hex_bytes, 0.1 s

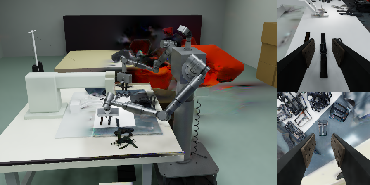R -140 804 2295, 0 100 0, -81 0 58, 30. L -221 787 1655, -6 59 80, 100 0 8, 34. Camera 839, 0 34 94, 100 0 0

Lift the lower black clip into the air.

8058028158008008009EB8008008008008008008F6
